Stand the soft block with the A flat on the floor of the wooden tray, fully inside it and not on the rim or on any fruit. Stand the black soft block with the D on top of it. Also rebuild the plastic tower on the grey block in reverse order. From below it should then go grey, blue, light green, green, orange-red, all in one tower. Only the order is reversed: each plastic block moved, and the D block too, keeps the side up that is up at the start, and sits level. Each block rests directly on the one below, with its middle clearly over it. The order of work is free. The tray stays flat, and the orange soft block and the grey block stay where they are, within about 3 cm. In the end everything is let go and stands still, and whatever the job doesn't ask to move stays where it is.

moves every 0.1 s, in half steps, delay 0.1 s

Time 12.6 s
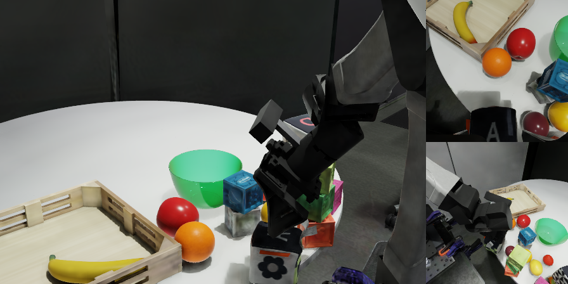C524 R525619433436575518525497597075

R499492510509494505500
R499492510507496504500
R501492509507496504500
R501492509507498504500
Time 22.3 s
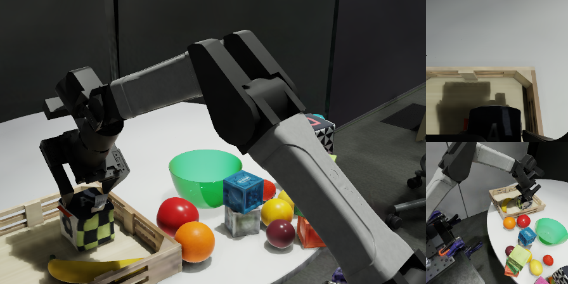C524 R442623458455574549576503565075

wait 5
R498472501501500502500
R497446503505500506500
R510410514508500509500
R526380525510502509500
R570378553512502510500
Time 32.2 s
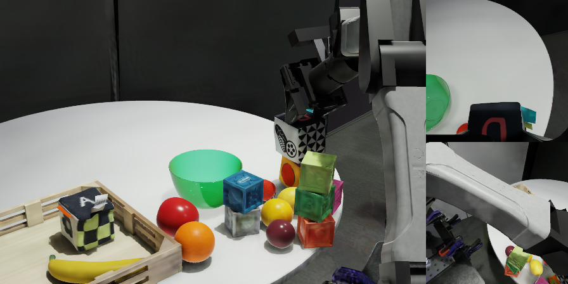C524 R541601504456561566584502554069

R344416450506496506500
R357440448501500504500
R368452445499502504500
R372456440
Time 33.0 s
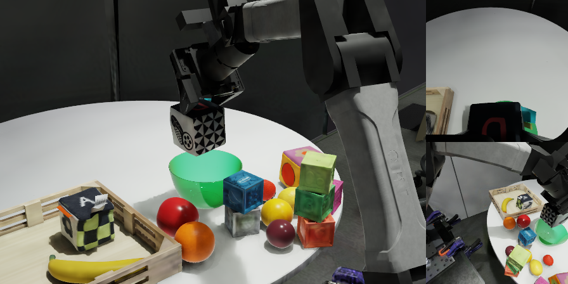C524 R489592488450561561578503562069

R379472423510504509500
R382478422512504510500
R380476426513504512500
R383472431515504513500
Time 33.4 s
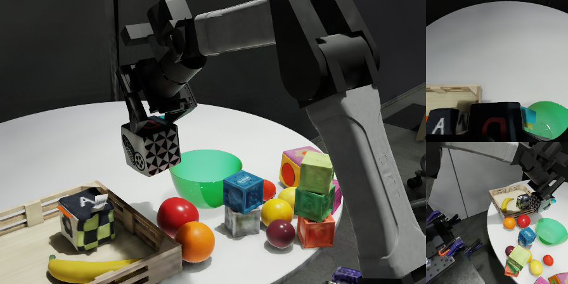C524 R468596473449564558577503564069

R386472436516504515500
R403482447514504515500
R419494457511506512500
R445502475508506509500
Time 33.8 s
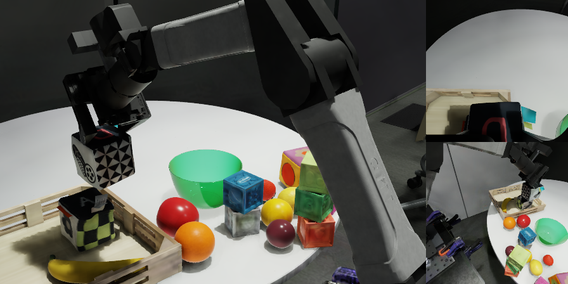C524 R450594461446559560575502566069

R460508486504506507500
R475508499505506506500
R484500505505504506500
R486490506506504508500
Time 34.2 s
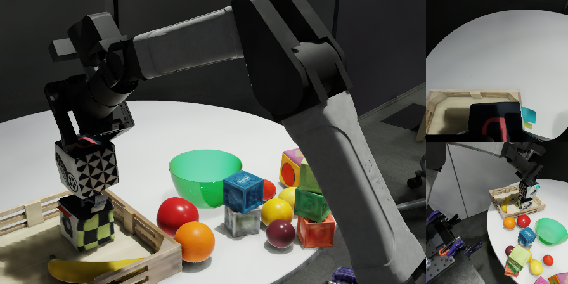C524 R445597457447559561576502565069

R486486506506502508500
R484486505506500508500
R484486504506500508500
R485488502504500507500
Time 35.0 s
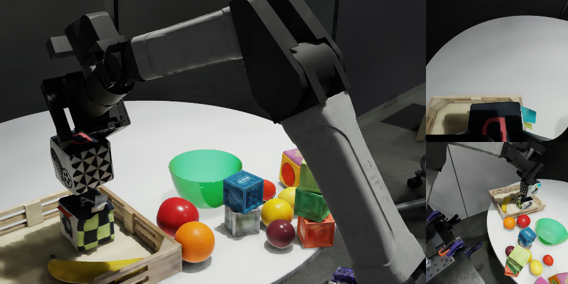C524 R443595458446556563577503564069

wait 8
R502518501497500497500
R502534501495500494500
R502542501494500494500
R502548501494500492500
R502534501495500494500
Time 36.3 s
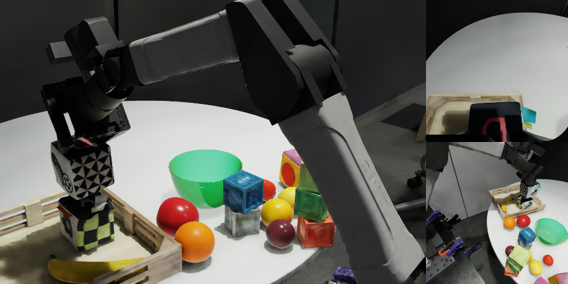C524 R443598458447557562577502564069

R504518501
R504508501
R502504501
R504504501
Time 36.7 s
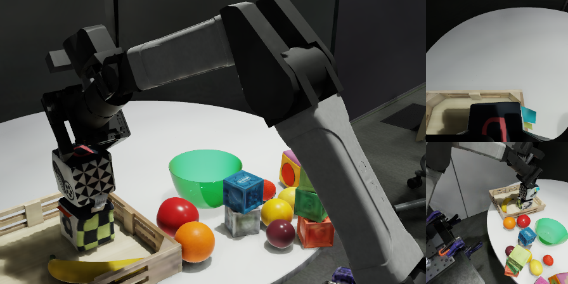C524 R443601458447559561577502564069

R502506501
R502504501
R502504501
R502504501
R502504501
R502504501
R502504501
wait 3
R502500501500500500492
R502500501500500500492
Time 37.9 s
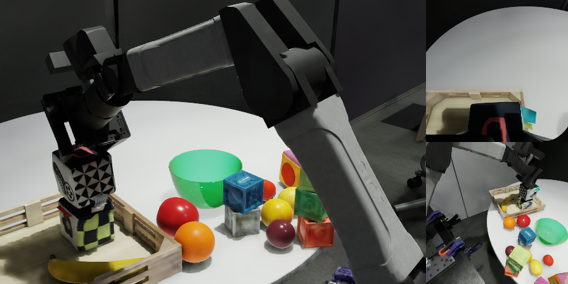C524 R443601458448559561577502564069

R502500501500500500493
R502500501500500500494
R502500501500500500494
R502500501500500500514
R501500498500500500507
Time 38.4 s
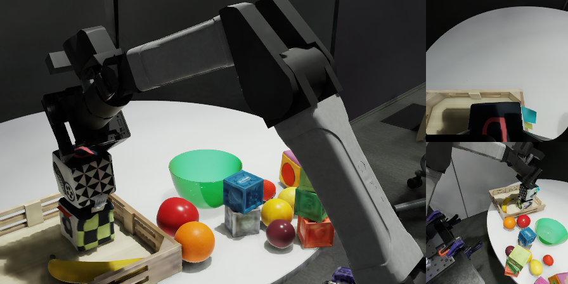C524 R443601458448559561577502564068

R501500498500498500506
hold
hold
hold
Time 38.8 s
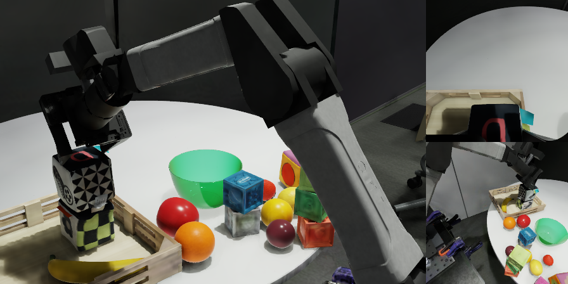C524 R443601458448559561577502564075

hold
hold
hold
hold
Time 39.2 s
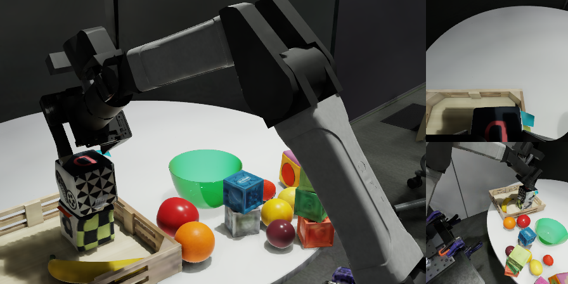C524 R443602458448559561577502564075

hold
R500496500
R499494502
R499494502
R498492501
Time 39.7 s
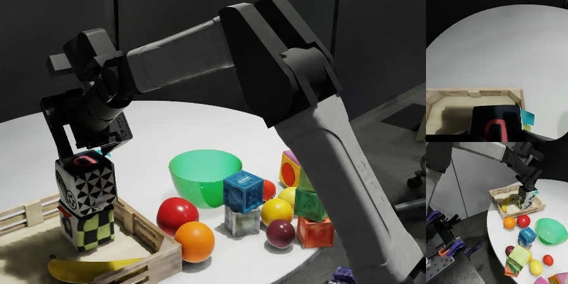C524 R443602458448560561577501564075

R498492501
R498492501
R498492501
R498492501
R498468501503500503500
R498442501505500506500
R516406503506506508500
R533372502507510512500
R583376502499524510500
R627390507493538508500
R665424513487550502500
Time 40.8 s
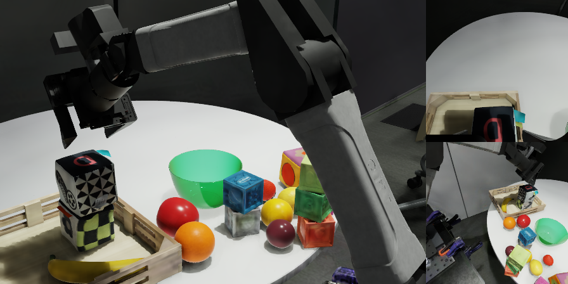C524 R448590458448557563579503562075

R686470508476556495500
R688504501471556491500
R684520493470556489500
R683524489471556491500
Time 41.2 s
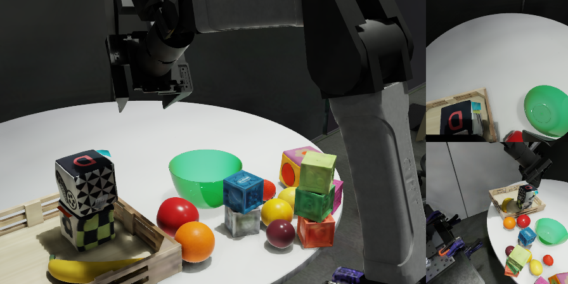C524 R473581462463561570591509541075

R681518490475556492500
R681522490476556495500
R677528489478556495500
R673540488480554496500
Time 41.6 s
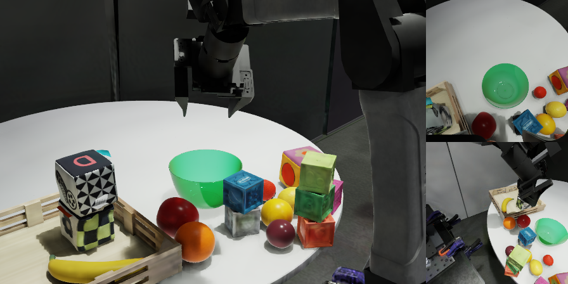C524 R504585463486571569599510511075

R667548486480552496500
R657550487482550497500
R649546491484548497500
R626536490488542498500
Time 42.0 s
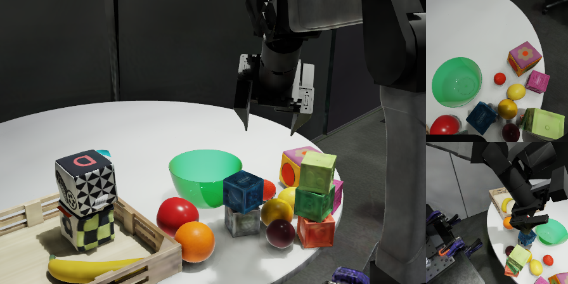C524 R527592463501577564599508488075

R607528491490536499500
R576520490492528498500
R557516490494520498500
R533512489494514498500
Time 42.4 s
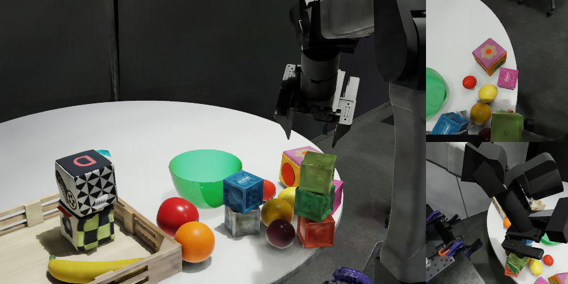C524 R543597464512579560595508471075

R518512489494510498500
R509508490496508499500
R509508490496508499500
R509508490496506499500
R509508490496506499500
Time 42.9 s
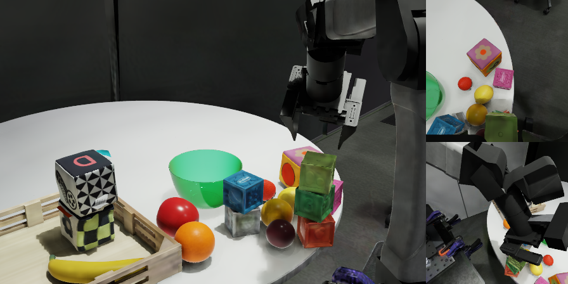C524 R545597464513580559595508469075

R509508490497506497500
R509506492497506497500
R506502494
R504500495
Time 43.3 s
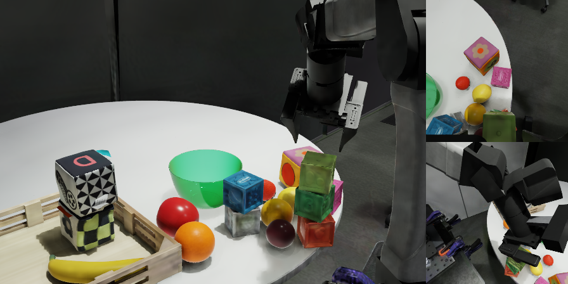C524 R546598463514580558594507467075

hold
hold
hold
hold
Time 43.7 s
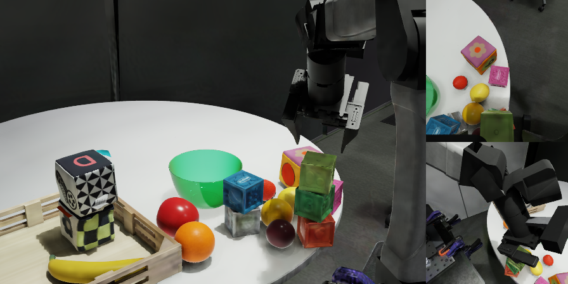C524 R546598462516581557594506466075

hold
R498518499496498501500
R498540499490498499500
R499562498482498499500
R499584498476498497500
R499584498478498497500
R499566496482498499500
R498538499490498499500
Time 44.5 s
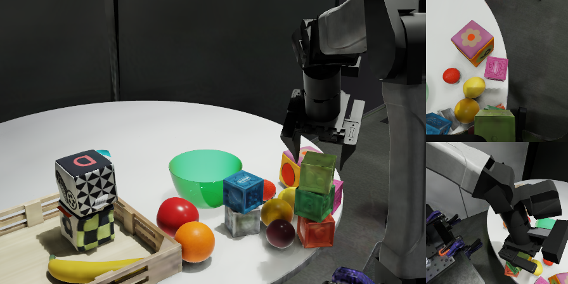C524 R546608461517586549594501465075

R498524501494498500500
R498520501
R498520501
R498520501
R498520501
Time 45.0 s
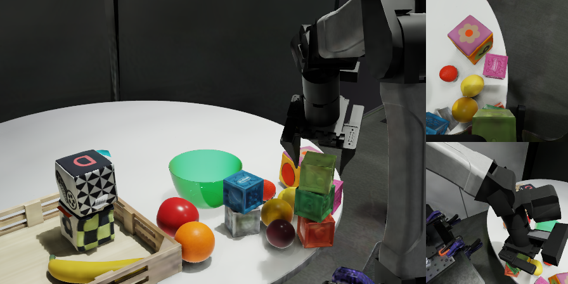C524 R546609461517586548594501465075

R498516501
R498508501
R497500503
R497498503
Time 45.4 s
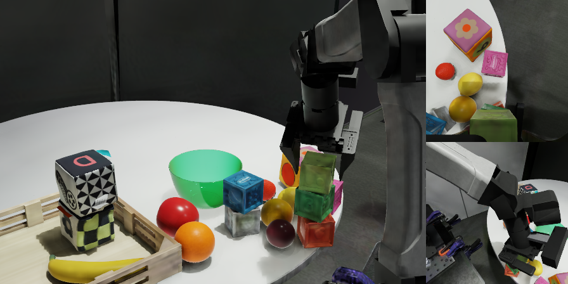C524 R547612461517587545594499465075

R497498503
R497498503
R497498503
R497498503
R499498504
R499498504
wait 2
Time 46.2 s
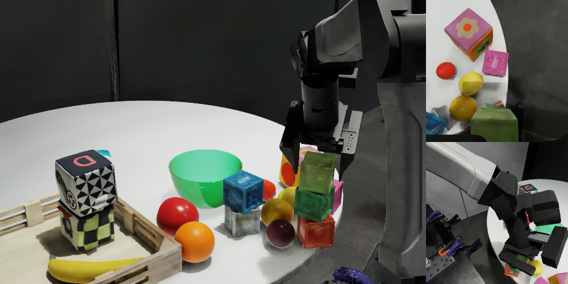C524 R546612461517588545594500466075

R501498504502500501466
R501498504502500501466
R501498504502500501479
R501498502501502498493
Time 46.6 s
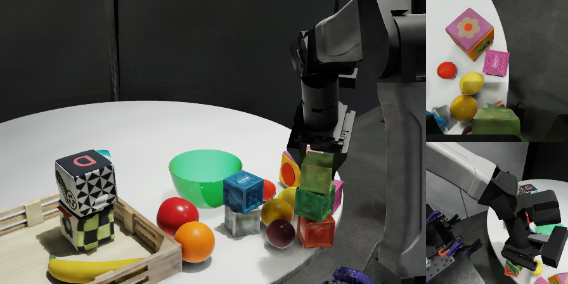C524 R546612461516588545594500466048

R501498502501502498494
R501498502501502498494
R501476504506502500504
R500452506512502502500
R486432510516486501500
R471412514520472502500
R445420517518448501500
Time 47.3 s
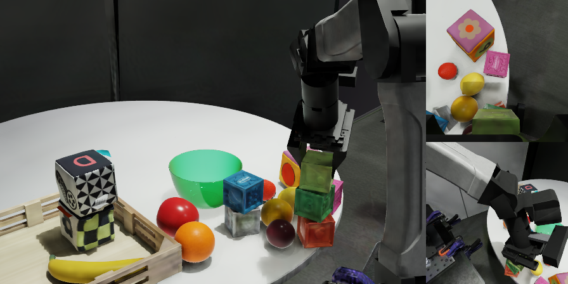C524 R546611461516587547595500468048

R425436519516430501500
R407458516511414499500
R400474513507408498500
R400478518507404498500
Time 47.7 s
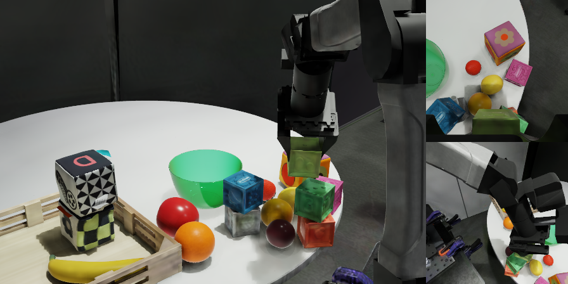C524 R538605464501585552600501498048

R402488520507404498500
R406500513503408497500
R410506508501410496500
R420502503501422496500
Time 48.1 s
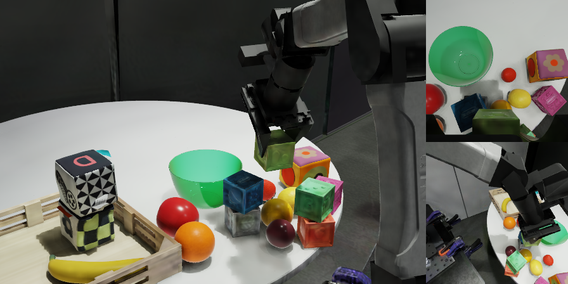C524 R526604468479584550592499540048

R430500495499432496500
R445500487497446497500
R457502485495458496500
R472502481494472498500
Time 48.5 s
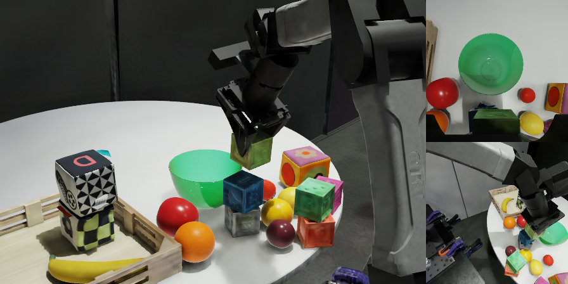C524 R517604471466583543575497566048

R482502478494482498500
R486500479494488500500
R487500481494492500500
R487500481494494500500
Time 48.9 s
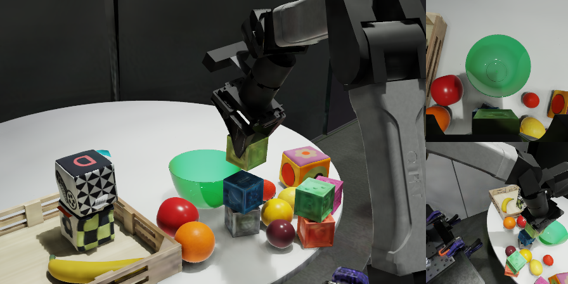C524 R515605470463584540570497571048

R489500482494494500500
R490498486496496501500
R492498491
R495498496
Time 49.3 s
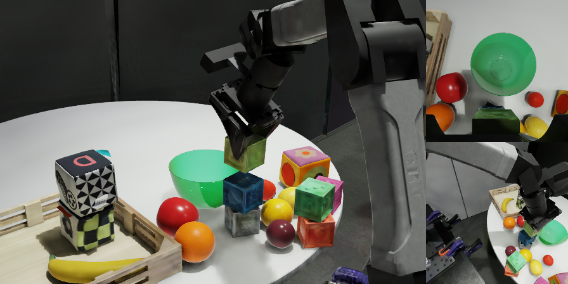C524 R514605468462585537568498573048

hold
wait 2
R500516500496500499500
R499534498492500498500
R499544496489500497500
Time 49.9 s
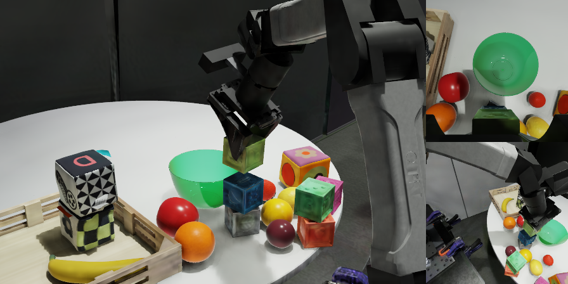C524 R514605468462585537568499573048

R500548494489500495500
R499532496492500498500
R501514498
R502504501
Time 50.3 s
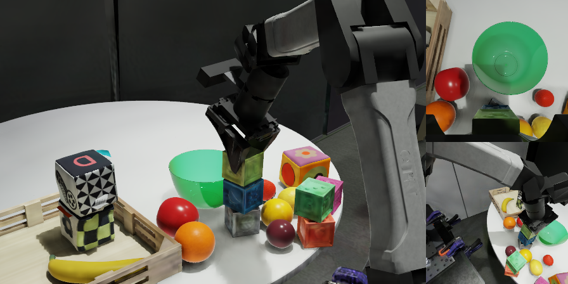C524 R514611467463587532568502573048

hold
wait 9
R502502501500500500528
R502502501500500500528
R502502501500500500519
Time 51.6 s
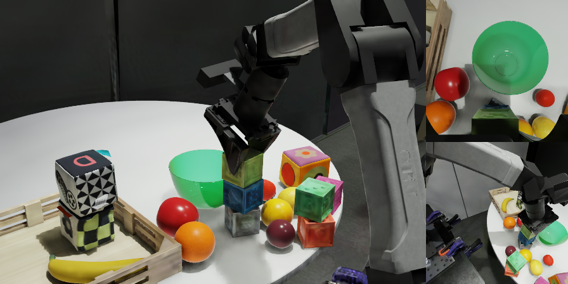C524 R514612467463587532568502573066

hold
hold
hold
R500476500506500502500
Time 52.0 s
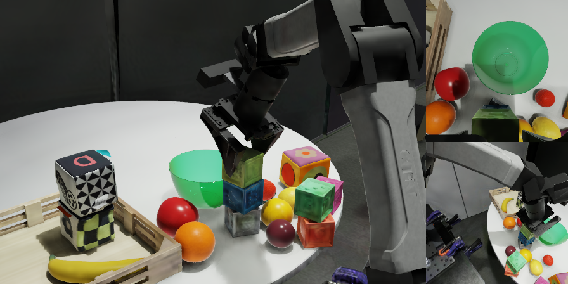C524 R514612467463587532568502573074

R499452502511500503500
R499414504513500504500
R499376504517500505500
R530370497515496505500
R563384484511494503500
R603448463502488501500
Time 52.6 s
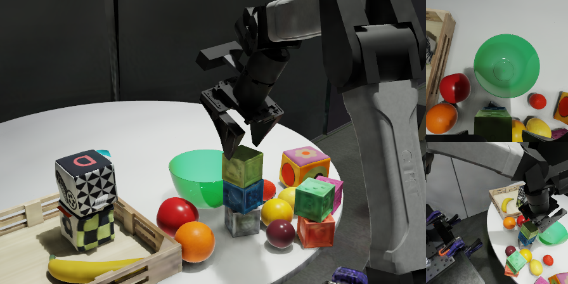C524 R514602469461585535567500574074

R632508452497486497500
R632548444493482496500
R620562442493478496500
R592540459499478498500
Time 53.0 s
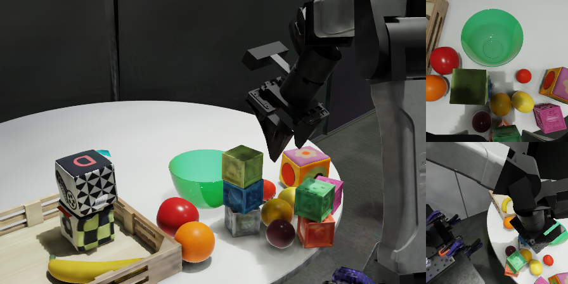C524 R535605463461587530565503576074

R575522473506478500500
R551504482508480500500
R536500484508484500500
R517492491508488500500
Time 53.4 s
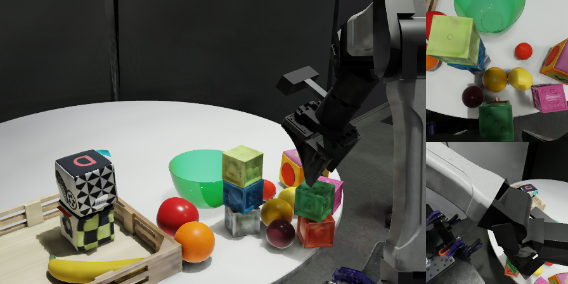C524 R548612459459588525560505580074

R505490489506492500500
R500486492506494500500
R500484492
R500484494
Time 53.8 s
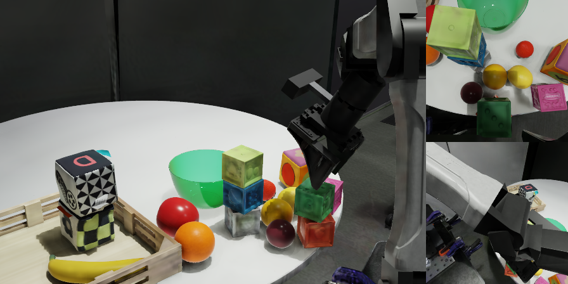C524 R549613458458587524557505582074

R500484494
R501482496
R502482501
R501486502
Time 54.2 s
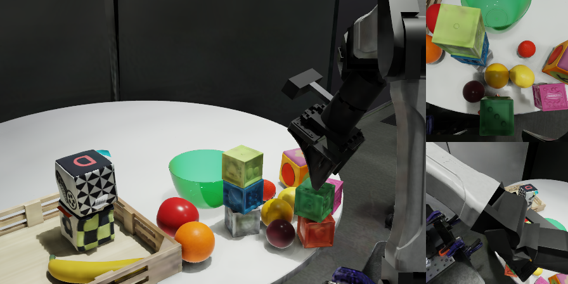C524 R549612457458587525556504583074

R501496502
hold
R500504500
R502504501
R502504501
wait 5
R493524504
R485544508
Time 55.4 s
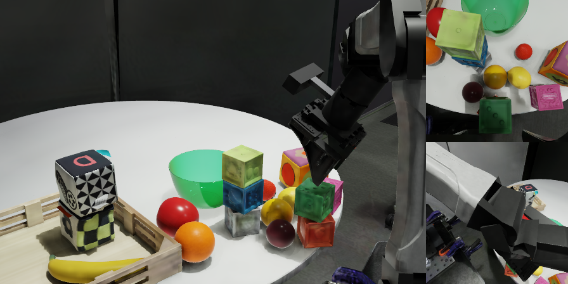C524 R549611458458587527556502583074

R480566511
R476578516
R474576517
R474564517
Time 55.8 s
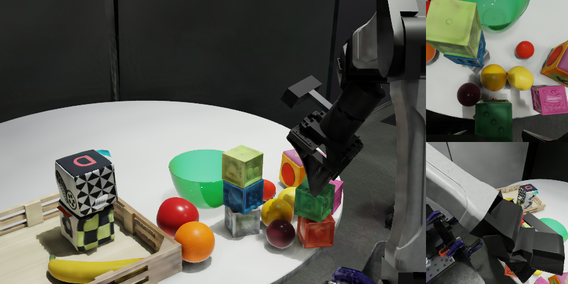C524 R548620459457586527556502583074

R481540513
R488524511
R491518503
R492520500494502498500
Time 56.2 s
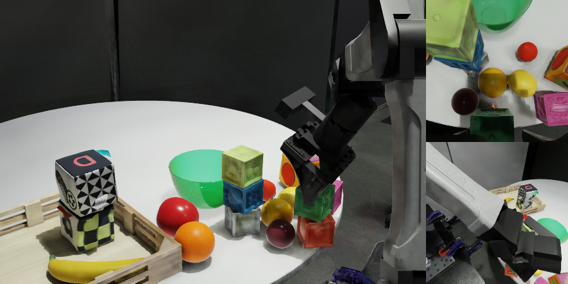C524 R547622461457586528556501583074

R491520495492502498500
R491520495492502498500
R493518496494500498500
R499510498
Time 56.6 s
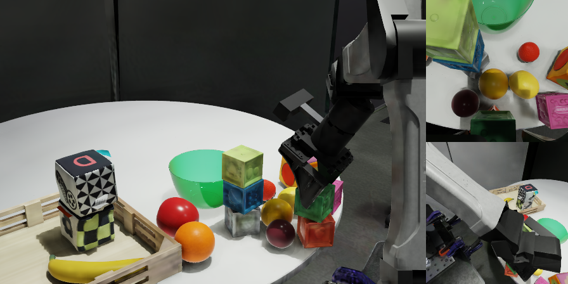C524 R546624460457586527556502583074

R504502501
R504500501
hold
hold
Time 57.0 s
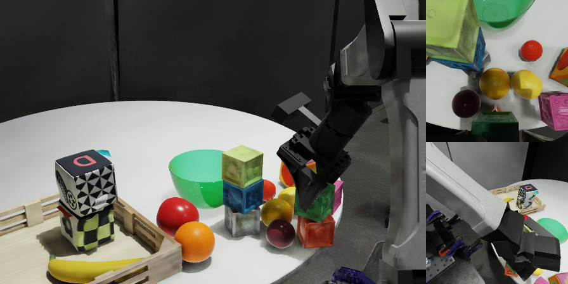C524 R545625460457587526556503583074

hold
R501498502500500500466
R501498502500500500466
R499498502500500500479
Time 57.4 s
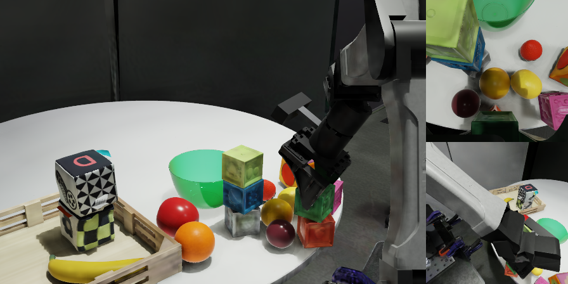C524 R545625460458587526556503583056

R501498502500500500491
R501498502500500500492
R501498502500500500492
hold
R502476507506500500490
R501452511515500500490
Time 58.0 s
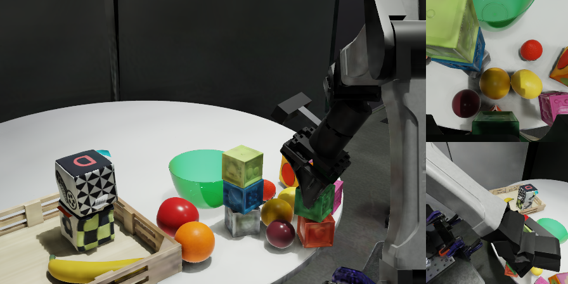C524 R545625460458587526556503583049

R500416513517500499490
R502378515519500500490
R500344515519500500490
R499328510516500501490
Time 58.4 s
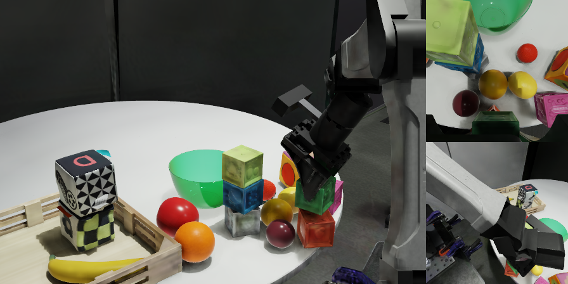C524 R546619462458586529557500583049

R500334494510500501490
R499348477
R485362466493502502490
R474366463489502501490
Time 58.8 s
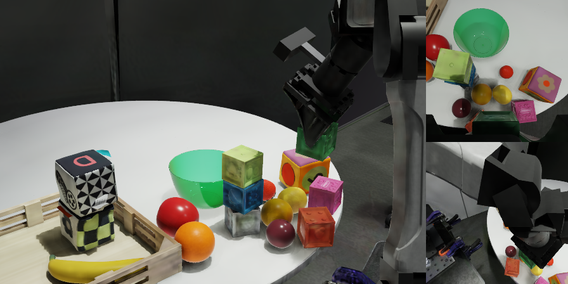C524 R546595468458583536557493582049

R426406469484508504490
R385456473478512504490
R368530474473516506490
R375570479474520504490
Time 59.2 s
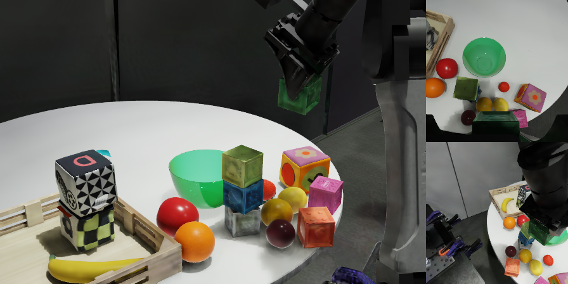C524 R533577469457582539557491582049

R409572489484524504490
R431560506495524503490
R453542517503522503490
R463528520507516504490
